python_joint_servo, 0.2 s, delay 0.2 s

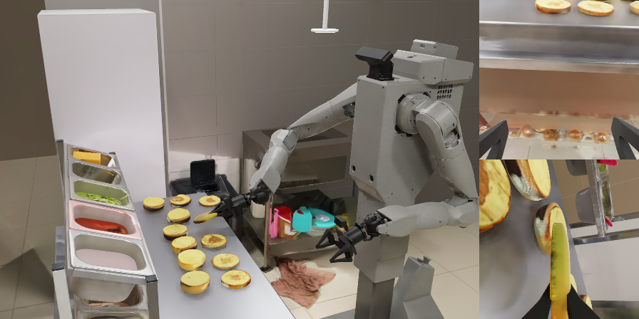R joints -49 -35 75 86 -5 -45 -22, 760 -98 64, 97 0 -24, 23 -28 93, 8. L joints -30 3 3 -125 5 25 1, 451 245 17, 93 -1 -35, 0 -100 2, 89. Torso joints -170. Base. Camera 1274 1470 895, -35 -87 -34, -93 37 0
right.servo_j([-0.850, -0.607, 1.312, 1.495, -0.082, -0.783, -0.387])
right.gripper.move(0.008)
left.servo_j([-0.530, 0.056, 0.050, -2.177, 0.091, 0.441, 0.009])
left.gripper.move(0.089)
torso.move(-0.170)
base.move(0.000, 0.000, 0.000)

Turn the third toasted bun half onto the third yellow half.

right.servo_j([-1.008, -0.556, 1.430, 1.339, 0.006, -0.771, -0.218])
right.gripper.move(0.006)
